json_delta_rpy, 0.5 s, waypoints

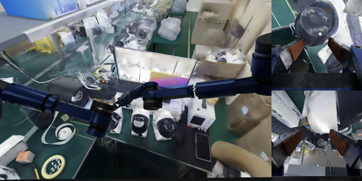R 528 116 193, 35 57 -75, -85 52 0, 63. L 411 121 151, 57 0 -82, 64 -63 44, 58. Base. Camera 22 -2 803, 71 -1 -70, -1 -100 0

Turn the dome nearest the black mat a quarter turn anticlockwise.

{"right": {"position": {"x": -0.1, "y": -0.2, "z": -0.2}, "rotation": {"roll": 0.0, "pitch": -0.1, "yaw": 0.1}, "grip": 0.82}, "left": {"position": {"x": 0.9, "y": 5.4, "z": 2.6}, "rotation": {"roll": -6.0, "pitch": -3.7, "yaw": 5.8}, "grip": 0.72}}
